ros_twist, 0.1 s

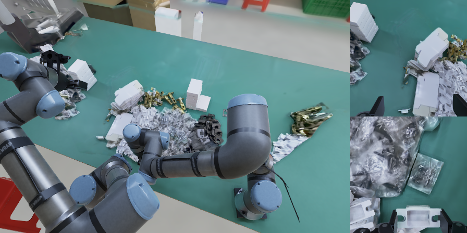R 210 176 56, 0 0 -100, -100 -8 0, 56. L 376 428 439, 49 -2 -87, -3 -100 1, 88. Camera -142 -27 1057, 53 3 -85, 3 -100 -2

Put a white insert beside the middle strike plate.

right_twist: {linear: {x: 0.000, y: 0.000, z: 0.000}, angular: {x: 0.00, y: 0.00, z: 0.00}}
right_gripper: {position: 0.040}
left_twist: {linear: {x: 0.000, y: 0.000, z: 0.000}, angular: {x: 0.00, y: 0.00, z: 0.00}}
left_gripper: {position: 0.088}
